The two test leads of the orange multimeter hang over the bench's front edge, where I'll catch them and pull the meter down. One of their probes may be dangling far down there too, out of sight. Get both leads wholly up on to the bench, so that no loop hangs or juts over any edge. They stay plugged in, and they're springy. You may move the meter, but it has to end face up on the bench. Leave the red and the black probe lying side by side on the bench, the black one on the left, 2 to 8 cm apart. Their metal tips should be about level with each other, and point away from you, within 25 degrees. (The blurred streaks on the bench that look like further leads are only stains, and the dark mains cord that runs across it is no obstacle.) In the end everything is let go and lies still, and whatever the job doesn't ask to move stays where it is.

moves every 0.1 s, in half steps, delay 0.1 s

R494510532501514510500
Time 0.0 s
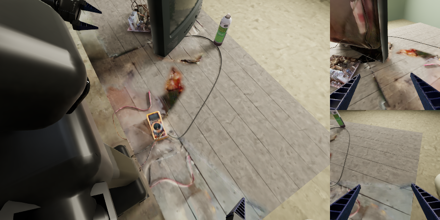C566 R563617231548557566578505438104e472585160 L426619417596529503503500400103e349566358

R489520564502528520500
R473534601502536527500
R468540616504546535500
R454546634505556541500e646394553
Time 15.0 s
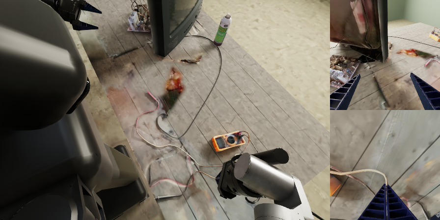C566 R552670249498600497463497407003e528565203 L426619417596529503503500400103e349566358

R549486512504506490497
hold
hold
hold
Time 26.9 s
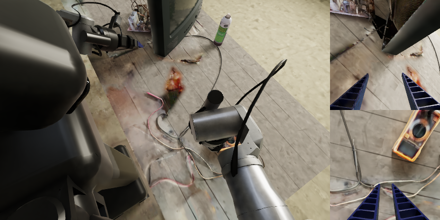C566 R539656285514598513571500429025e532562217 L466644402551566556586458471069e369588377

R510490476 L515516483491484504495
R519482451503500499500 L531532465481466507495
R528474421 L547536447477458507492
R531470404504500498500 L553542434472452506494
R537466398 L550540423470452507491
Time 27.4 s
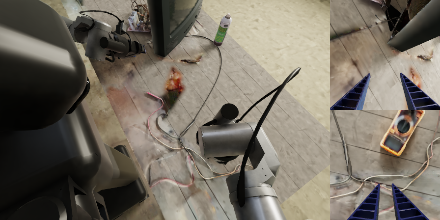C566 R544652273515598515571500430025e528559205 L470652395531576557592461502061e389599384

R535468399502502497500 L540538424471450508493e659450533
R536468400 L531532427475450510491e642426525
R536468397503500499500 L527528427475450510494
R537468403504502498500 L526530420473450509491
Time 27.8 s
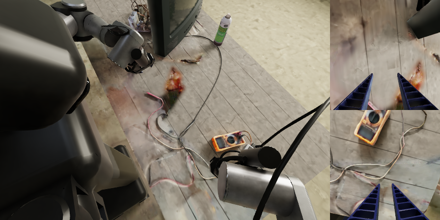C566 R551645252516597517572500431025e517555187 L477660378506589545585472545050e420599386

R539468404504504498500 L523532418472448511493e580502474
R528478428 L522532419473448509491
R521486447501504498500 L522532419471450508494
R507494474 L514526436477460507494
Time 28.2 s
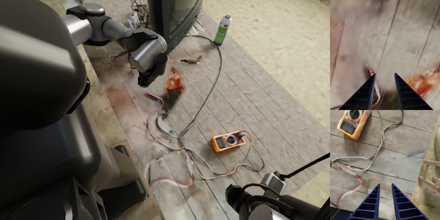C566 R558639235518597519572501430025e507552178 L481667360486596524562490577039e436599381

R504498490 L511520452482470506500e524492491
L507510474491486504500e514480500
L504500500
hold
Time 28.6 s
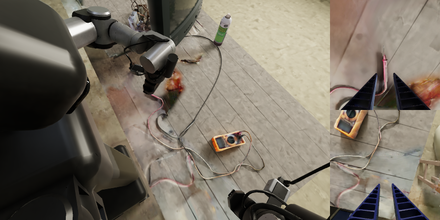C566 R558639233518596519571500430025e505552177 L483670351480597511548500588035e440600379

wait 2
L500504500
L501508498
L501510498
L500512496e506472509
L501508498e507462511
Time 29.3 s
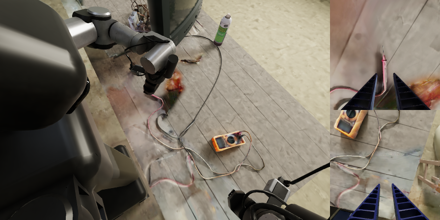C566 R558639233518596519571500430025e505552177 L483671351480597511548501588035e440600379

L501504506
L502508501501498498500
L501510498
L499510497e507478504
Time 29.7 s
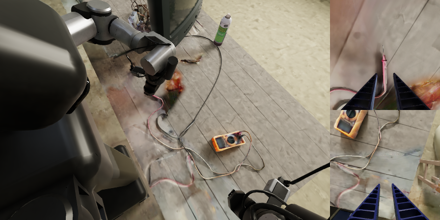C566 R558639233518597519571500430025e505552177 L484673351480597511548500588035e441596380

L499508497e508470505
L501504506500500500494
L502508501500500500494
L502510501
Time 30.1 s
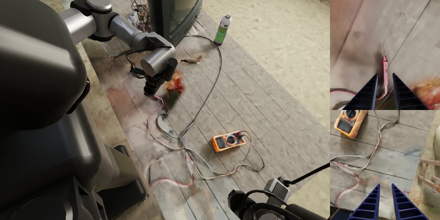C566 R558639233518597519571500430025e505552177 L484674351480597511548500588031e442593380

L501510498
L499508497e504488500
L499508497e506486501
L502506501
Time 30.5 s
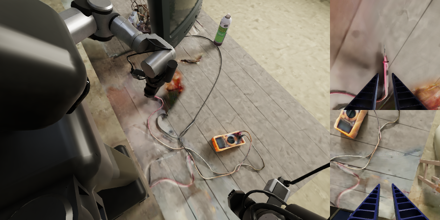C566 R558639233518597519571500430025e505552177 L484676351480597511548500588029e443592380

L502508501
L503508499
L501510498
L499508497
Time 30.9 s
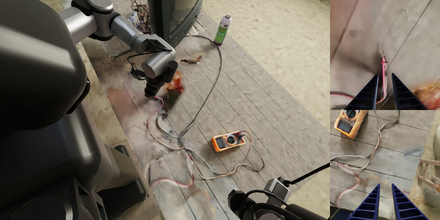C566 R558639233518597519571500430025e505552177 L484677351480597511547500588029e443592380

L498508499
L500500500
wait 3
L500498500500500500471
L500496500500500500471
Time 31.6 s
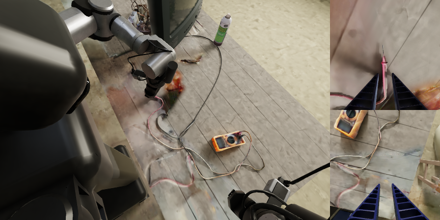C566 R558639233518597519571500430025e505552177 L484678351480597511548500588022e443592380

L500496500500500500485
L500498500500500500491
L500498500500500500491
L500498500500500500491
L504476498501522498491
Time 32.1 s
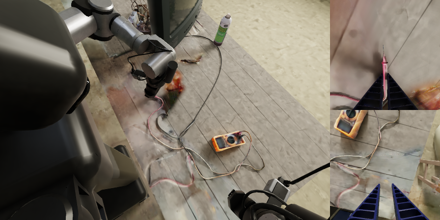C566 R558639233518597519571500430025e505552177 L484677351480597511547500588010e444591380

L506452494501544498491
L513440487503560499491
L519440484503570499491
L528454470501572498491
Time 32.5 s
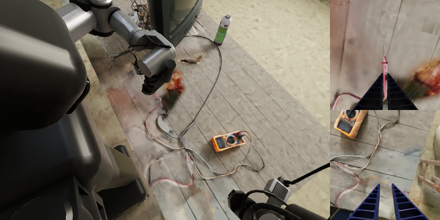C566 R558639233518597519571500430025e505552177 L486668350486597518575499566010e446587380

L535466463503570499491
L544482452503572499491e545472469
L550494446503572499491e548476464
L552500443503572499491
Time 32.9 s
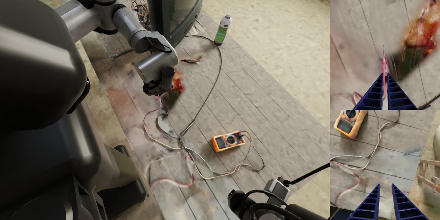C566 R558639233518597519571500430025e505552177 L494662341498597524598498518010e453581375

L554500444503570499491
L554500444503570499491
L553502441501570498491
L553502441501570498491
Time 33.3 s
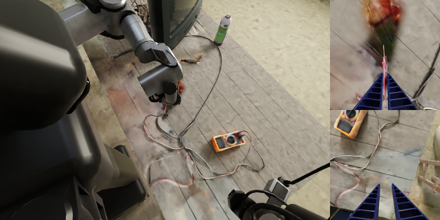C566 R558639233518597519571500430025e505552177 L505662329511597523593498464010e461580367

L555502442503570499491
L555500442503570499491
L554500444503570499491
L554502444501568498491
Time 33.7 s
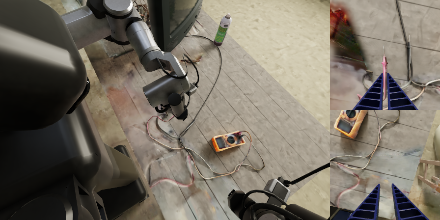C566 R558639233518597519571500430025e505552177 L516662317522596515562499421010e467580359

L554502444501568498491e518514467
L552504443503570499491e518518464
L550506442500568500491
L544518452500552500491
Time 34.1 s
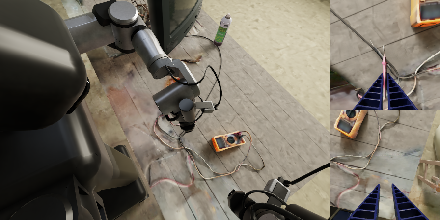C566 R558639233518597519571500430025e505552177 L527662305527596503512500401010e470582352

L540528462500536500491
L527542472500520500491
L519548484500508500491
L509532494
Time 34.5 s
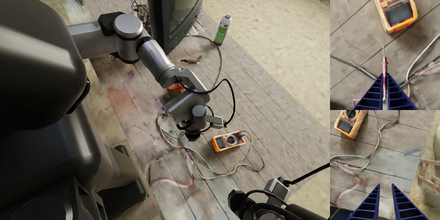C566 R558639233518597519571500430025e505552177 L534668297528596496488500401010e473585345

L503510499
hold
hold
hold
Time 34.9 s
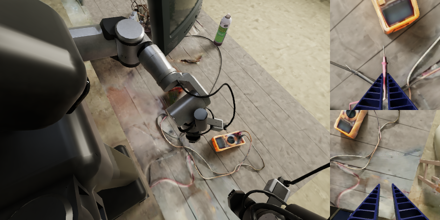C566 R558639233518597519571500430025e505552177 L535671296527596496487500401010e473587343

L500516500501490503491
L500528500500478504491
L498532499501486503491
L501528503
L500516500
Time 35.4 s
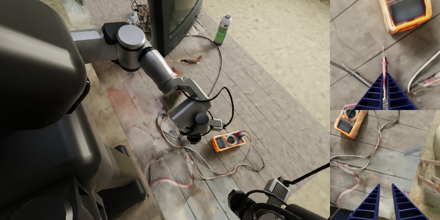C566 R558639233518597519571501430025e505552177 L535676296526596499496500400010e474589340

L498506499
hold
hold
L498502499500500500517
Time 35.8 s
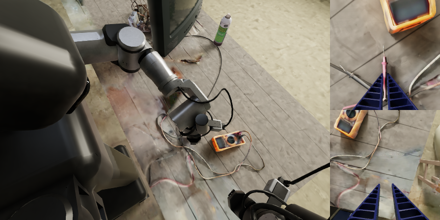C566 R558639233518597519571501430025e505552177 L535677297526597499496500400010e474590340

L498502499500500500517
L498502499500500500513
hold
hold
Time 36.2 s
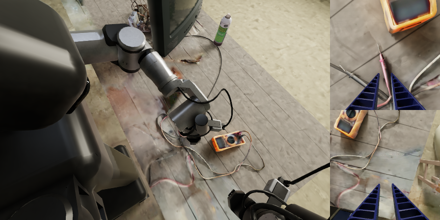C566 R558639233518597519571501430025e505552177 L535677297526596499496500400025e474590340

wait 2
L496466502500496500500
L494432506499494502500
L482410522500468500500
L463410533501440503500
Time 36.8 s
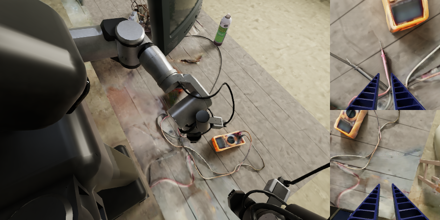C566 R558639233518597519571501430025e505552177 L533669298525597501504500400025e474586342

L464426527501448503500
L473442521500460500500
L485470512500480500500
L498488503
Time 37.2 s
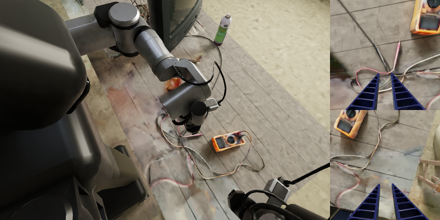C566 R558639233518597519571501430025e505552177 L527655303522597509537500407025e473578347

hold
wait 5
L514520492500506496500
L527540484500514493500
L530564474500520493500
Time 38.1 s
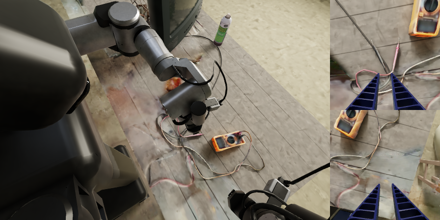C566 R558639233518597519571501430025e505552177 L529657302525597509535499406025e473579346

L540574470502524489500
L528564477503518492500
L517548487500512496500
L510536495499506497500
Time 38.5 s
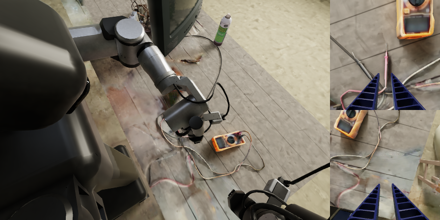C566 R558639233518597519571501430026e505552177 L536669297532595505520499402025e474586341

L502534497
L499530497
L498530499
L498518499500500500475
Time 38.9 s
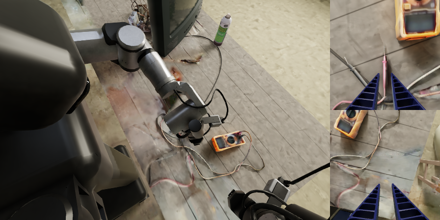C566 R558639233518597519571501430026e505552177 L537675297533594505519498402025e474589340

L498508499500500500475
L501502498500500500488
L499502497500500500491
L498502499500500500491
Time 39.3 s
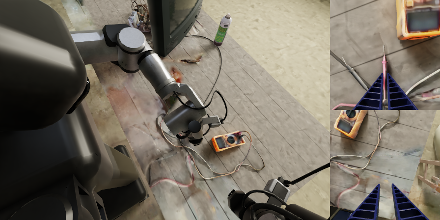C566 R558639233518597519571501430026e505552177 L537677297533594505519498402010e474590339

L498502499500500500491
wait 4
L500496504496484500491
L499492506494470499491
L500494512492464497491
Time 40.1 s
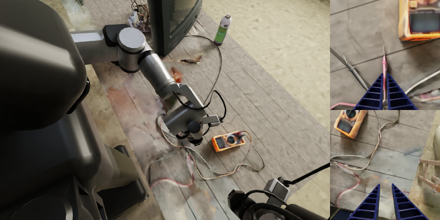C566 R558639233518597519571501430026e505552177 L536676297533594506527496404010e474590340

L501496510492462497491
L500502512494466499491
L501504510494470499491
L501504506497484498491
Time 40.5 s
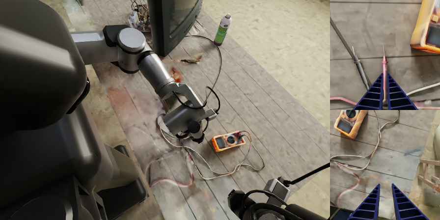C566 R558639233518597519571501430026e505552177 L536676299532594509551491414010e473591340

hold
hold
hold
hold
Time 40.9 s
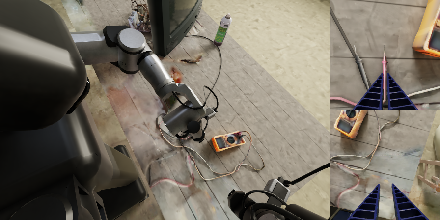C566 R558639233518597519571501430026e505552177 L536677299533594509554489417010e473592340

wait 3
L499500502500498500515
L499500502500498500515
L500500504500500500512
hold
hold
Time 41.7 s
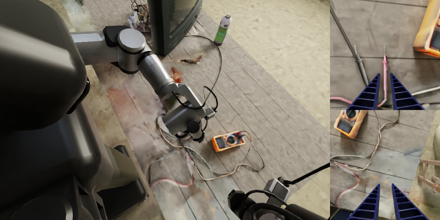C566 R558639233518597519571501430026e505552177 L536677299532594509555489417023e473592340

hold
hold
L497474501
L493450503
L480428513501506506500
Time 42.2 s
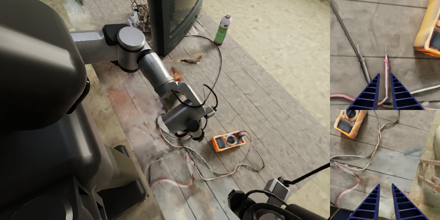C566 R558639233518597519571501430026e505552177 L535674300532594510555490417024e473590342

L464418524504514512500
L461418532506516513500
L459424531506516513500
L470444526504512509500
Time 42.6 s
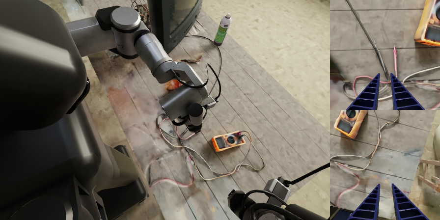C566 R558639233518597519571501430026e505552177 L528658305524596510548497412024e472581349

L479460518502508504500
L488480509
L497492501
hold
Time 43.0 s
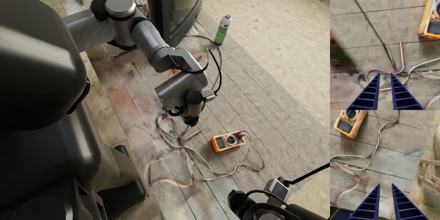C566 R558639233518597519571501430026e505552177 L524652309522597511544500410024e471577352

hold
hold
hold
hold
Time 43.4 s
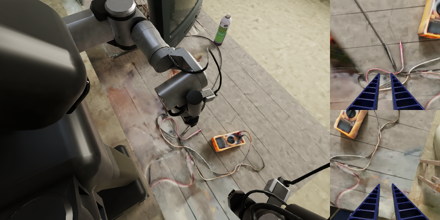C566 R558639233518597519571501430026e505552177 L524652309522597511544500410024e471577352

hold
hold
hold
hold
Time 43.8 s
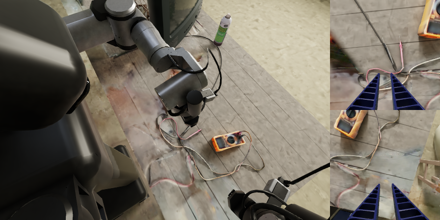C566 R558639233518597519571501430026e505552177 L524651309522597511544500410024e471577352

hold
hold
hold
hold
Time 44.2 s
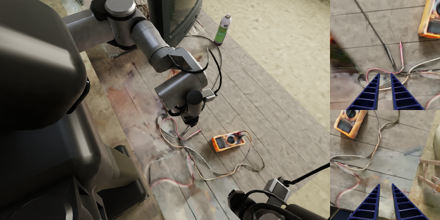C566 R558639233518597519571501430026e505552177 L524651309522597511544500410024e471577352

done
